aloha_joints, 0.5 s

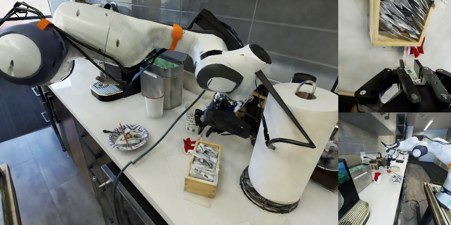R joints -10 56 -24 -55 41 95 -77, 713 -200 73, -2 39 -92, -66 69 30, 27. Camera 254 -579 520, 52 67 -53, 79 -61 1
[-0.173, 0.984, -0.427, -0.955, 0.711, 1.651, -1.336, 0.30]

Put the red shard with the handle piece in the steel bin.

[-0.136, 0.987, -0.413, -1.047, 0.721, 1.756, -1.366, 0.30]
